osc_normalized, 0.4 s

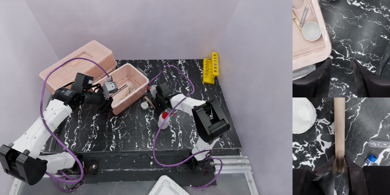R 324 -126 24, 39 31 -87, 61 -79 -1, 14. L 244 129 207, 28 -66 -70, -90 -43 5, 38. Camera -153 -28 897, 54 -3 -84, -2 -100 2

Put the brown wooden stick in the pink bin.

[0.030, -0.056, 0.305, 0.051, 0.069, -0.193, 1.00, -0.197, -0.038, -0.195, -0.017, 0.009, 0.072, 0.18]
